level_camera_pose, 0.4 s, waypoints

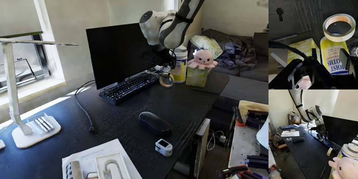R 184 315 944, 40 81 43, -66 -8 75, 45. Camera 483, -2 43 90, 100 5 0
R546579486540581543434492575045

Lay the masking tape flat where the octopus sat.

R547596489536574556415500553042
